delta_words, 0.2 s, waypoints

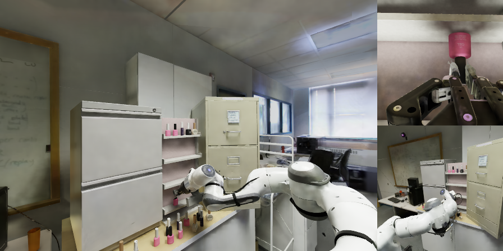R -84 429 952, -51 61 61, -77 -2 -63, 16. Camera 573, 0 -1 100, 100 1 0

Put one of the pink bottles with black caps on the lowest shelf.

R right 3 down 1 tipright 1 close 16
